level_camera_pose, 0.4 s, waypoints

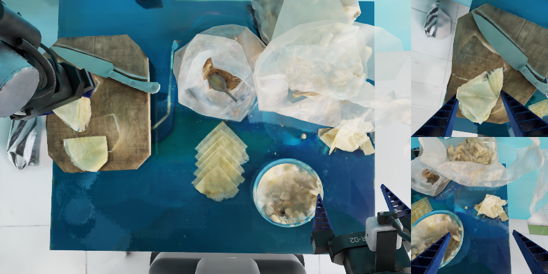R 212 777 -60, -13 58 80, 99 1 15, 103. L -258 772 94, 2 100 1, 92 -2 38, 68. Camera 870, -4 100 4, 100 4 0
R553694235487558580599501515103 L435693273502600501592498538068

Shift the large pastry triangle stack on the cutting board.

L436693270502600501565498576061
